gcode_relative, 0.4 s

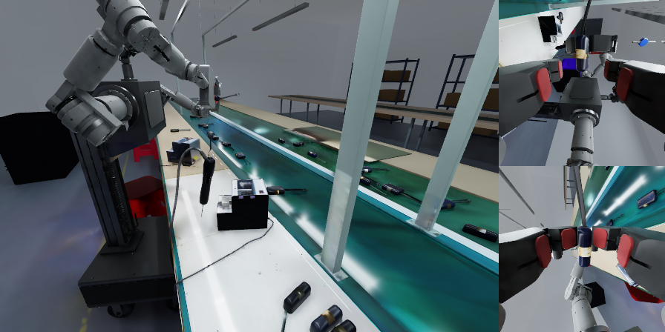R 376 210 429, 15 95 -27, -6 -27 -96, 3. L 332 270 430, -13 -99 -10, -7 -9 99, 106. Camera 408 -1085 527, 11 92 -38, 99 -12 0

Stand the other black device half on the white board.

T1 G91 G1 X-7.2 Y22.4 Z47.3 A10.6 B-2.1 C1.0 S0.0
T2 G91 G1 X-14.2 Y5.9 Z43.8 A-7.1 B0.8 C-0.5 S105.7
